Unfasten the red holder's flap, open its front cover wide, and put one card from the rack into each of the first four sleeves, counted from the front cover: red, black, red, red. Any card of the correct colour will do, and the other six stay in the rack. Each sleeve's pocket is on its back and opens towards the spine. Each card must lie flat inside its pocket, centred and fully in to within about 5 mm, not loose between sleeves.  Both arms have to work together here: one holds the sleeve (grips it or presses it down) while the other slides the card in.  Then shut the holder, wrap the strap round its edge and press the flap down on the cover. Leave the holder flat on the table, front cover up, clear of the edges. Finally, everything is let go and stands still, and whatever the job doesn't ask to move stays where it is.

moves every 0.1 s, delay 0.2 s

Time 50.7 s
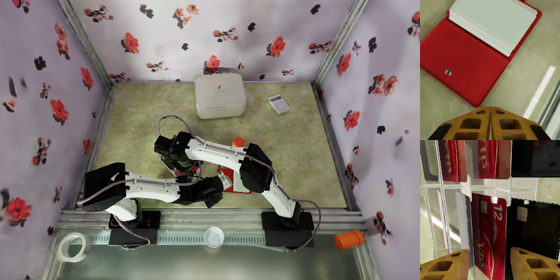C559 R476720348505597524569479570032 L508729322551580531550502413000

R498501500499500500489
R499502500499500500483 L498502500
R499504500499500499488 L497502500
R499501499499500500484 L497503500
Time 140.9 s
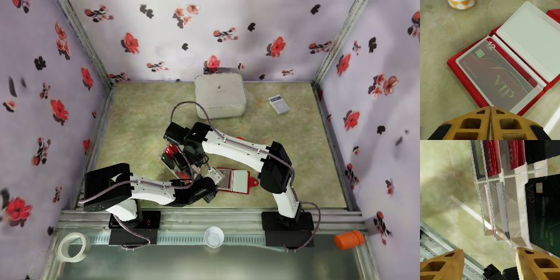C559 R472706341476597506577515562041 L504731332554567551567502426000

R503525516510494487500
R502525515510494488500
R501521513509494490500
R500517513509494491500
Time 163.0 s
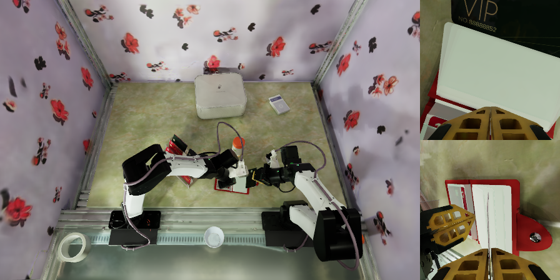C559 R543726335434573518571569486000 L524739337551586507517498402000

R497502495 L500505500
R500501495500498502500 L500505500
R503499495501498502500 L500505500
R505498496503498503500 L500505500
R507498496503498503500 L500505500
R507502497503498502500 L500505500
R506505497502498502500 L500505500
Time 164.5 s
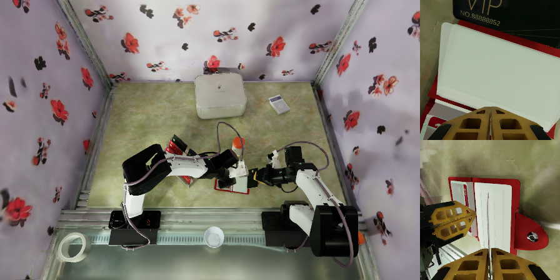C559 R544726334430570518569572490000 L524739337551585507517498402000

L499505500
L499505499
L499505499
L499505499
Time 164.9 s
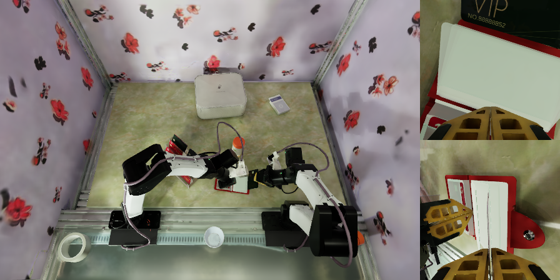C559 R544727334431570518569572490000 L524739337552585507517498402000

L499505500
R497500501 L499505500
R494501501 L499505500
R492501501 L499505500
R490501503 L498505500
R490500506 L498505500
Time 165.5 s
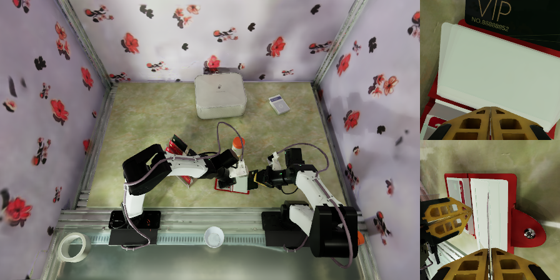C559 R544727333430570517569572489000 L524739338552585507517498402000

R489500506 L498505500
R493499508502502500500 L498505500
R497499510503503499500 L498505500
R499500510503503499500 L498505499
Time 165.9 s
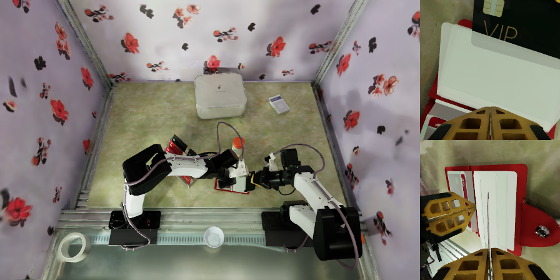C559 R540728332429569515568572489000 L524739338552585507517498402000

R500500509503502499500 L498505499
R500500508503501499500 L498505499
R500500508503501498500 L498505500
R500500507503501498500 L498505500
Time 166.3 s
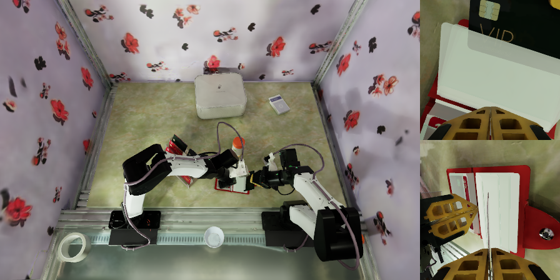C559 R540728332429569516568572488000 L524739338552585507517498402000

R500500505 L498505500
R501500503 L498505500
L498505500
L498505500
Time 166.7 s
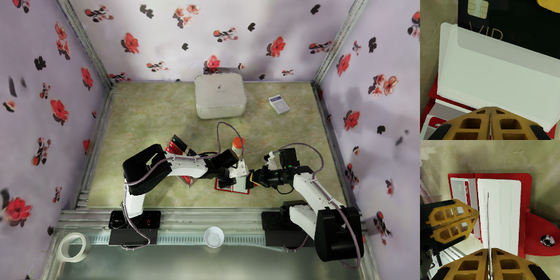C559 R540728334430569518569572489000 L524739338552585507517498402000

L498505499
L498505499
L498505499
L498505500
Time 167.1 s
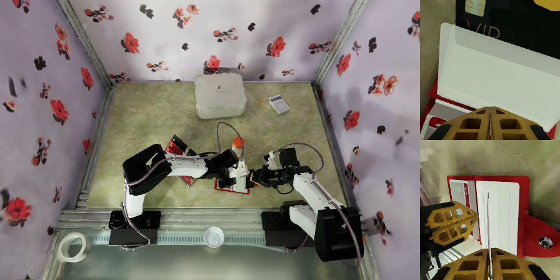C559 R540728334431570519569571489000 L524739338552585507517498402000

L498505500
L498505500
R496498500 L493492500502497498500
R492497500 L488479501503495495500
R488494502 L482476498505489493500
R487492505 L478472495505484492500
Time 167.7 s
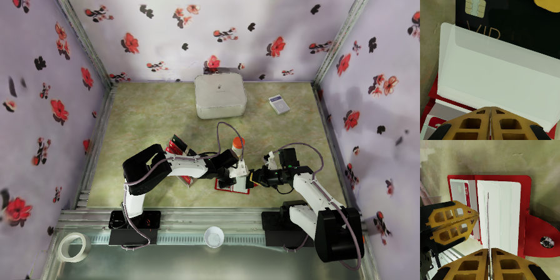C559 R539727334431570517569571490000 L524739337553584508517498402000

R486491507 L480469496507479489500
R484489510501503501500 L483467498508477487500
R481487512502503502500 L484469499508476486500
R478486514503504503500 L484470502508475486500
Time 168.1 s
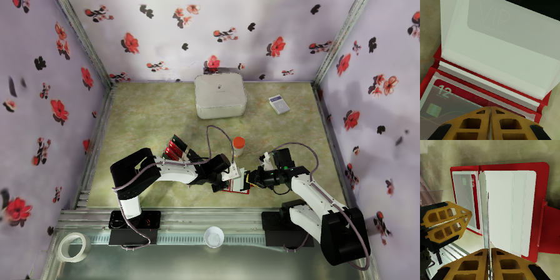C559 R535727332431571515570571490000 L516738335553583515528500404000

R475489516504504505500 L483473504508474485500
R474492518504504507500 L482475504508474485500
R474499518504504506500 L480477505508473484500
R475506516503504506500 L480476506509473484500
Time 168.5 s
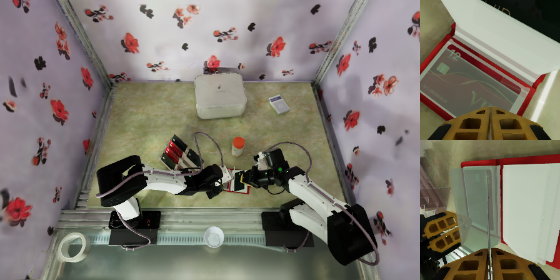C559 R528725333429569515568573490000 L508736332554578531547503412000

R477513513503504505500 L488475508508478485500
R479515513504504505500 L495474510506484487500
R494505513505504507500 L500475511505489489500
R507494512506504508500 L501477508504492491500
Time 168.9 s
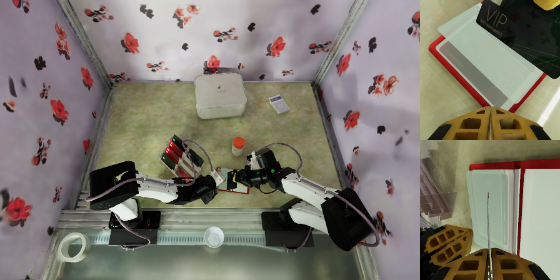C559 R522729334427567514566574489000 L503736331552574543560504420000

R516490508504503508500 L500479506504494492500
R514489504504501507500 L500479505504495492500
R511495497502497506500 L500482504503496493500
R511501492500496504500 L500488502502497496500
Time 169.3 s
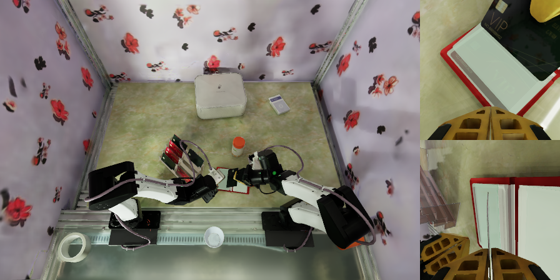C559 R524729337424562521561579488000 L503734332552571547565503424000

R511504491499496503500 L500495501
R509503492500496503500
R508502492500495504500
R508502493500496504500
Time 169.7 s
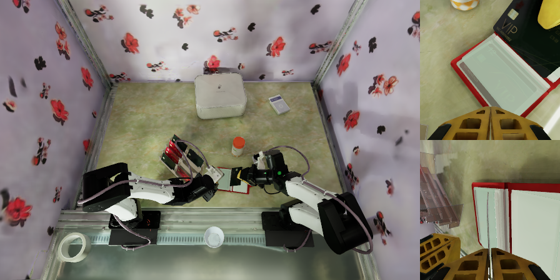C559 R528729337422558522557581489000 L503730333554567551567501426000

R508502493500496504500
R505502492500496503500
R503502492499496502500
R501502492499496502500
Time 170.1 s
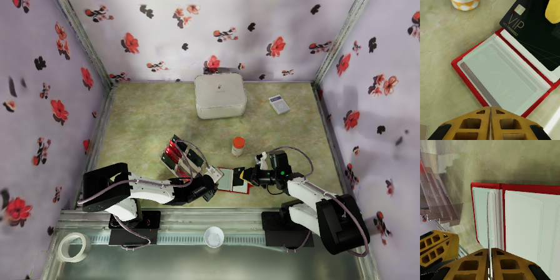C559 R530729337421556523556583490000 L503730333554567551567501426000

R500502493499497502500
R500502495499498502500
R500502495
R500501497
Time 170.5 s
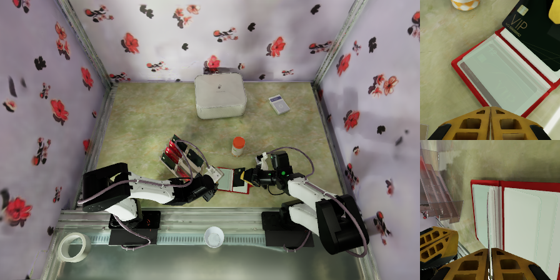C559 R530729336420556521555583491000 L503730333554567551567501426000

hold
hold
hold
hold
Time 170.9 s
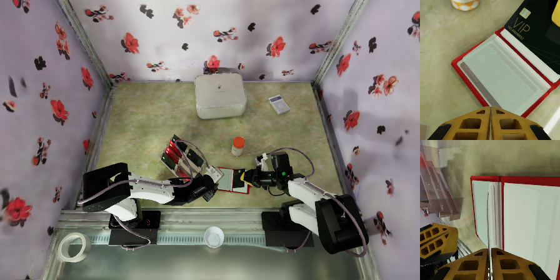C559 R530729335419555520554584491000 L503730333554567551567501426000

hold
hold
R498500501 L504505503
R496501501 L507509507
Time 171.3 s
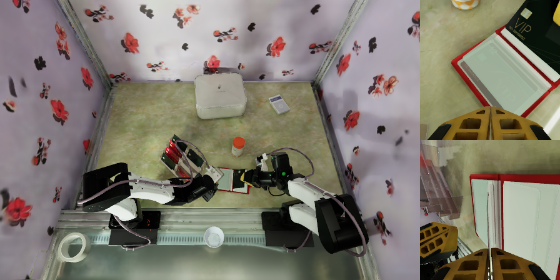C559 R530729335419555520554584491000 L503730333554568551567502426000

R495501501 L509511509
R496500503 L510510507
R495499504 L512507509
R495500505502501501500 L514504509501501497500
R495501505 L515505510501501497500
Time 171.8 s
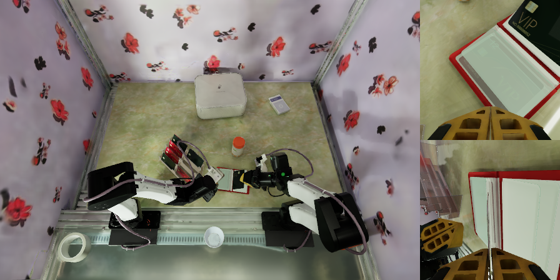C559 R530730335418554519553584491000 L503734334552569550568503426000

R496501505 L515505510
R495499506 L516503511501501497500
R495499506 L515502510501501497500
R496499505 L514501508501501497500
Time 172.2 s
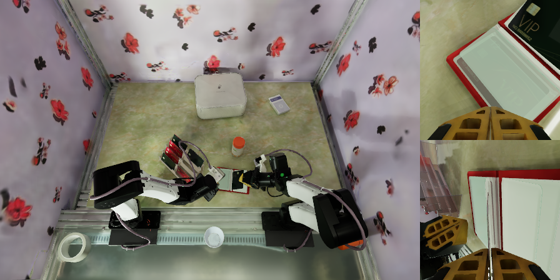C559 R529731335417553519553585491000 L505736335552569551568503427000

R498499505 L511501507
R498499505502502499500 L510500506
R499499505502502499500 L510500506
R499499505 L509501505
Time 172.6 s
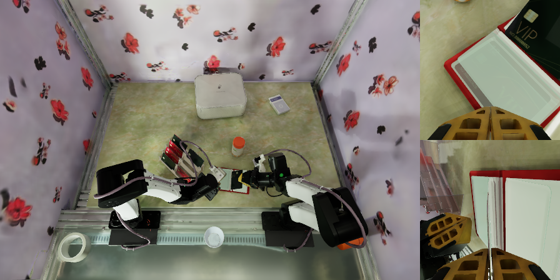C559 R528731335417553518552585491000 L506736336552568551568502427000

R499499505 L509501505
R500499503 L507500504
R500499502 L505499503
L503499501
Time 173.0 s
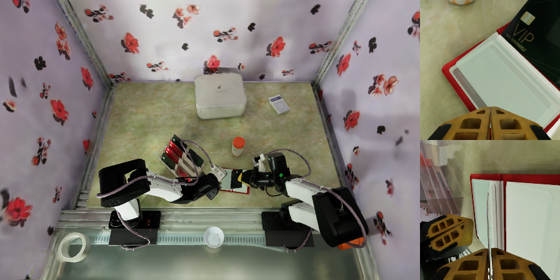C559 R528731336418553520553584491000 L507736337553568551568502426000

hold
hold
hold
hold
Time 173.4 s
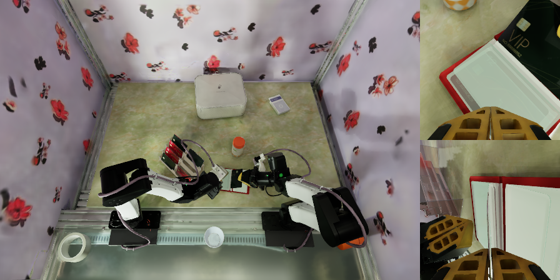C559 R528731336418554520553584491000 L508736337554567551567501426000

L499504500499500502500
L498507501
L497508501499499503500
R499502500 L496510501499499503500
R499503500 L497509500499500503500
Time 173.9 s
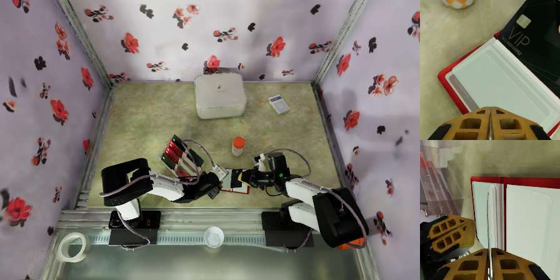C559 R528730336418554521553584491000 L508737338554568550567502426000

R499504500 L498508501
R500505499 L497507500499500503500
R500504499 L496507499499500503500
R500504499 L494508498499500504500
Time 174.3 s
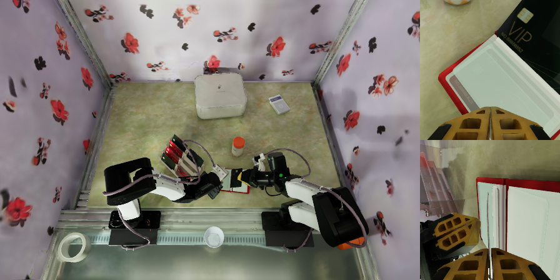C559 R528730336418553521553585493000 L509738338553568550567502426000

R500504499 L494508498499500504500
R500504499 L494507498499500503500
R500503499 L494507498499500503500
R501502499 L494507498499500503500
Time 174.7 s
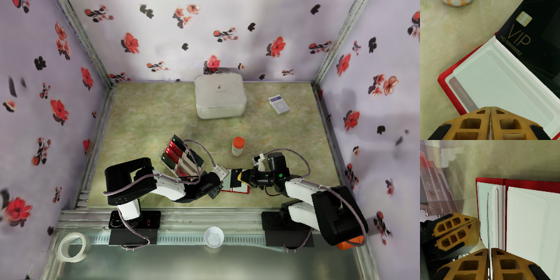C559 R527731336418553521553585493000 L509738338553568550567502426000

L494507498499500503500
L495507498499500503500
L494507498499500503500
L495507498499500503500
L495507498499500503500
L495506498499500503500
L495506498499500503500
L495506498499500503500
L495506498499500503500
L495506498499500503500
R500502500 L495506498499500503500
R500504500 L495506498499500503500
R500505500 L495506498499500503500
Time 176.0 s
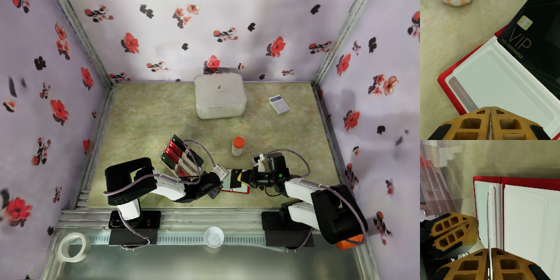C559 R527731336418553520553585492000 L509738338553568550567502426000

R500504501 L495506498499500503500
R499504500 L495506498499500503500
R497504500 L495506498499500503500
R496504500 L495506498499500503500
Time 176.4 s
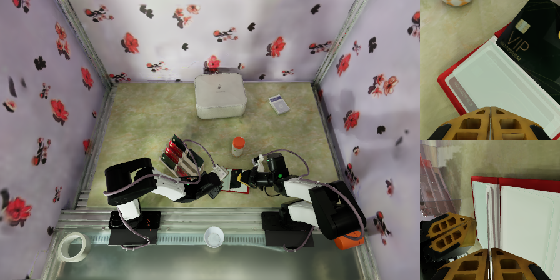C559 R527732336417553520552585492000 L509738338553568550567502426000

R494504500 L495506498499500503500
R496504499 L495506498499500503500
R498503499 L495506498499500503500
R499503499 L495506498499500503500
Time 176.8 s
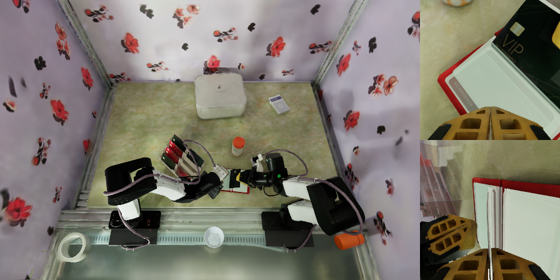C559 R526733337417552521552585494000 L509738338553568551567502426000

R500503499 L495506498499500503500
R500503499 L495506498499500503500
R500503499 L495506498499500503500
R500503499 L495506498498500503500
R500502499 L495506498498500503500
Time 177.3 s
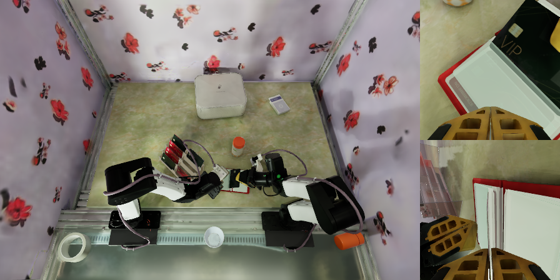C559 R526733337417552521552585494000 L509738338553568551567502426000

R501503498 L495506498499500503500
R501502498 L496505498
R501502498 L496505498
R501502498 L496506498
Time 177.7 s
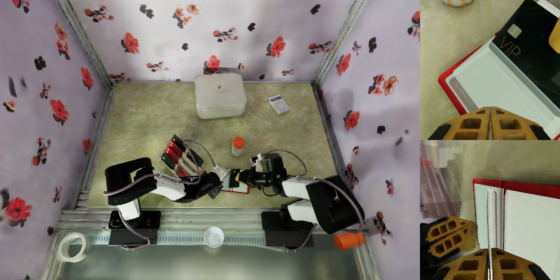C559 R525733337418552521552585493000 L509738338553568551567502426000

R501502498 L495506498
R499501497 L495506498499500503500
R498501497 L495506498498500503500
R496500497 L495506498498500503500
R496500498 L495506498499500503500
R498501498 L496505498
R499500498 L496505498
R500500498498500500514 L496506498
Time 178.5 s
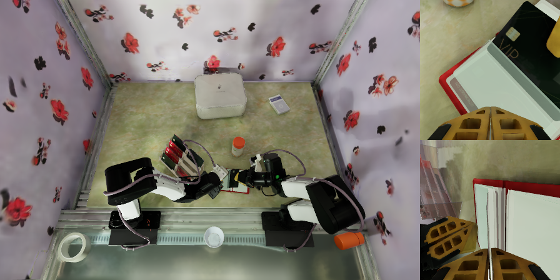C559 R525733337418553521553585493000 L509738338553568551568502426000

R500500498498500500512 L496506498
R499500498499500500508 L496506498
R499497501 L496506498
R499497501 L496506497498500502500
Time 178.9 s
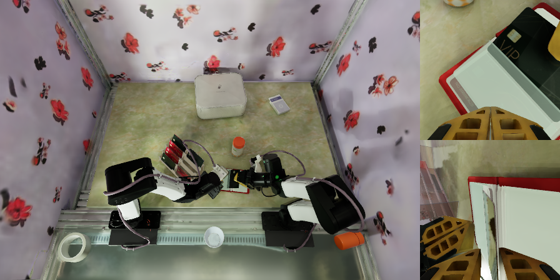C559 R525734336419555521554584489012 L509738338553568551568502426000

R499497501 L496506497498500503500
R504504500500497496506 L495506497498500503500
R509510498499496491506 L496506498498500503500
R510511498499496490500 L496505498
R513514498497497486500 L496505498
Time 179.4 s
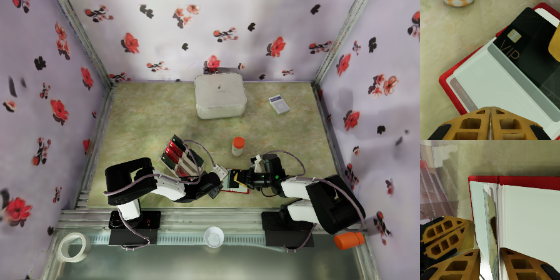C559 R524734336419555519554584491015 L509738338553568551568502426000

R516515498495498483500 L496505498
R517514499494498480500 L497505498
R518514499494498478500 L496505498
R517513499494499477500 L496505498
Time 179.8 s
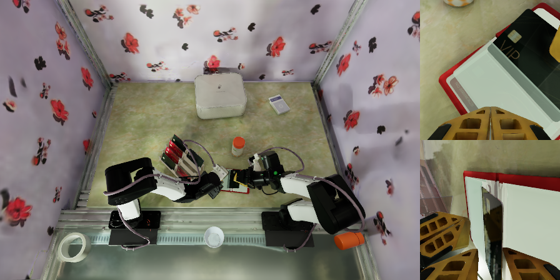C559 R525734336423562514562578492017 L509738338553568551568502426000

R516511499494499477500 L496505498
R509507501495498480500 L497505498
R503502505496497483500 L496505498
R503502505497498488500 L496505498
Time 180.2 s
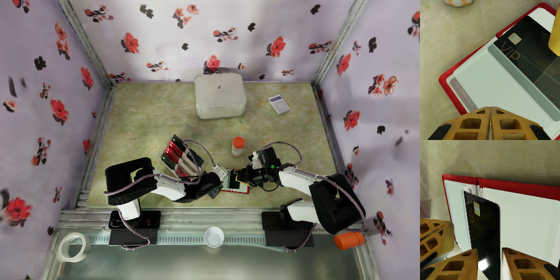C559 R528736336433574510573567490017 L509738338553568551568502426000

R504502503499499492500 L496504498
R505503503500500495500 L496504498
R503501503501500496500 L496504498
R503501503501500496500 L496504498
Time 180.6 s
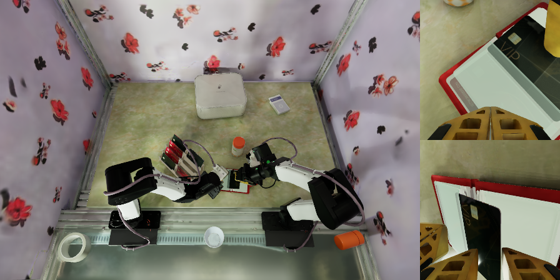C559 R527736337440580506579560489017 L509738338553568551568502426000

R503501503501500496500 L496504498
R503501503500500497500 L496505498
R503501503 L496504498
R502501502 L496504498
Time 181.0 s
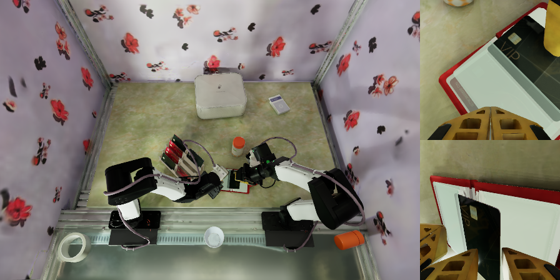C559 R528736337442581506580559489017 L509738338553568551568502426000

R501501501 L496504498
L496505498
L496505498
L496505498
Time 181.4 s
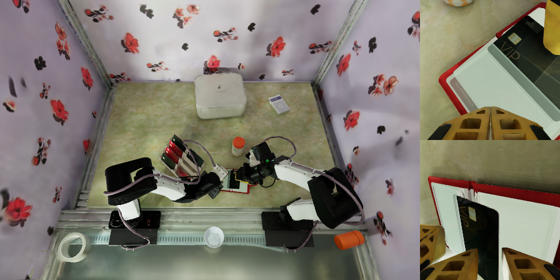C559 R528736337443582506581558490017 L509738338553568551568502426000

R496501501500501499500 L496504498
R491502500500501497500 L496504498
R488503501500501496500 L496504498
R487504500499502496500 L496504498
R486505500498502497500 L496504498
R485505499498502497500 L496504498
R489505499498502498500 L496504498
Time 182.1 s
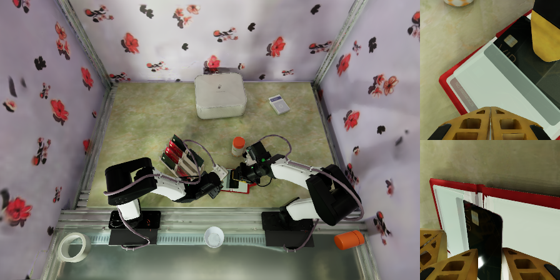C559 R525736338447585506584553491017 L509738339553568551568503426000

R490506498498502498500 L496504498
R490506498498502499500 L496505498
R489506498 L496504498
R489506497498501498500 L496505498
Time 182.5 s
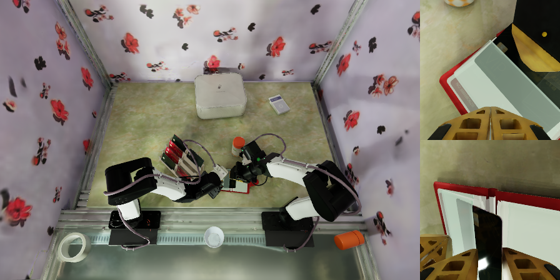C559 R522736339449586506586551490017 L509738339553568551568503427000

R489505497 L497505497
R489505497498502498500 L497505497
R492504497 L497505497
R495503498 L497505497
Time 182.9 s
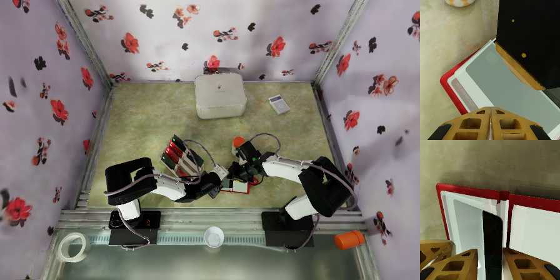C559 R519737339452588505587548490017 L509738339553568551568503427000

R497502498 L497505497
R497502497 L497504497
R497502497 L497504497
R497502497 L497505497
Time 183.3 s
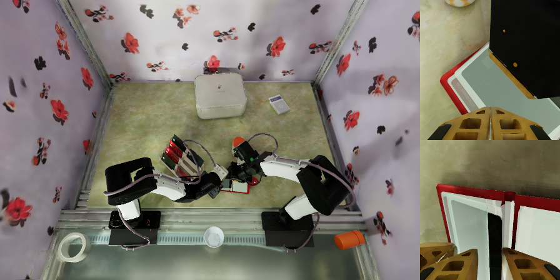C559 R518738339453588506588547490017 L509738339553568551568503427000

R497502498 L497505497
R497502497 L497504497
R497502497 L497505497
R497502497 L497505497
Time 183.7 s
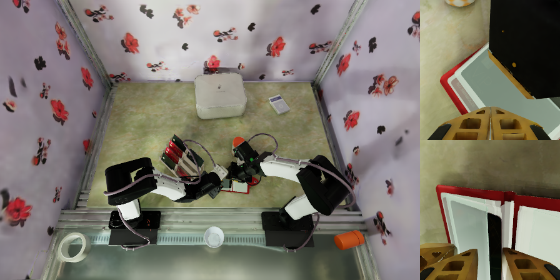C559 R518738339453588506588547489017 L509738339553568551568503427000

R498502497 L497505497
R497502497 L497504497
R498502497 L497504497
R497502497 L497505497
R501501497 L497504497
R505500496 L497504497
R507499496499499502500 L497504497
R507499495 L497504497
R505499495 L497505497
R504499495 L497505497
R501499495 L497504497
R499499496 L497505497
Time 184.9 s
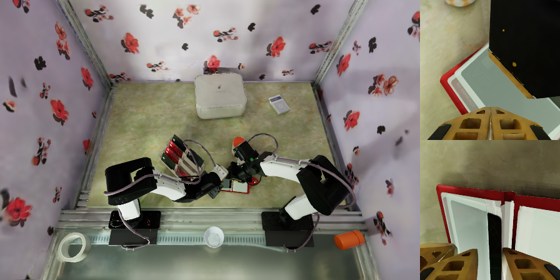C559 R518738339453588506588547489017 L509738339553568551568503427000

R498499496 L497505497
R497499496 L497504497
R497499497 L497504497
R497499497 L497504497
R498499497 L497505497
R498499497 L497504497
R498499497 L497504497
R498499497 L497505497
R498499497 L497504497
R498500498 L497504497
R498500498 L497504497
R498500498 L497505497
R499500498 L497505497
R499500498 L497504497
R499500498 L497505497
R499500498 L497504497
R499499498 L497504497
R499500498 L497504497
R499500498 L497504497
R502499498 L497505497
R505499497 L497504497
R508498497499500502500 L497504497
R511498497 L497505497
R511498496 L497504497
R508497497 L497504497
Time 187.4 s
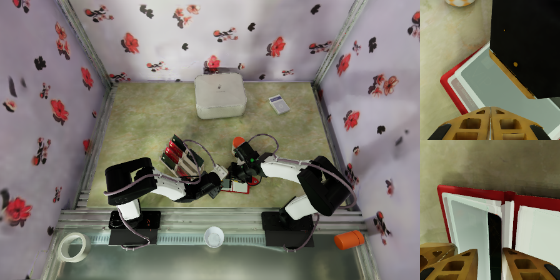C559 R519737339452587507587549489017 L509738339553568551568503427000

R505496498 L497504497
R505497498 L497504497
R505497498 L497504497
R506497499 L497504497
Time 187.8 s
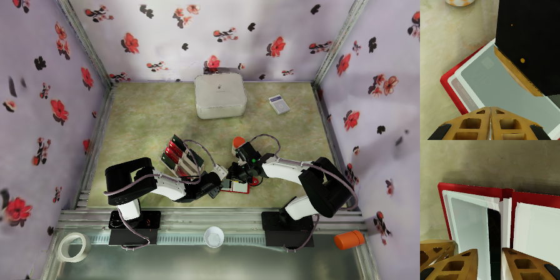C559 R519737338450587506586550489017 L509738339552568551568503427000

R506497499 L497504498
R506497499 L497504498
R504497499 L497504498
R503497501 L497504498
R502498503 L497504498
R501498503 L497504498
